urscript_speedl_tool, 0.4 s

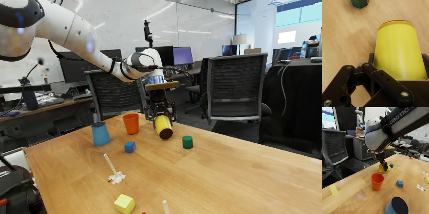R -20 284 643, 8 91 -40, -97 -1 -22, 71. Camera 331, -3 29 96, 99 10 0

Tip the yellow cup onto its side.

speedl(in_tool([-0.017, -0.003, 0.032, 0.00, 0.04, -0.01]), a=5)
rq_move(164)
